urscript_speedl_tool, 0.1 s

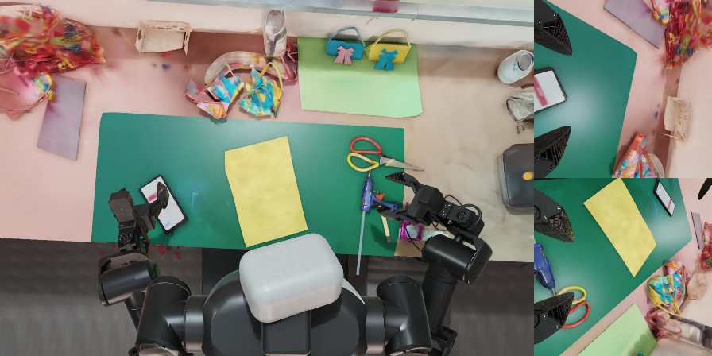R 308 1308 50, -64 69 34, 50 3 87, 68. L -346 1340 66, -10 72 69, 98 -2 17, 92. Camera 1486, 0 100 6, 100 0 0

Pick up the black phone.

speedl(in_tool([0.033, -0.186, 0.161, 0.57, -0.17, -0.42]), a=5) # right
rq_move(103) # right
speedl(in_tool([-0.175, 0.028, 0.008, 0.49, -0.21, -0.48]), a=5) # left
rq_move(0) # left
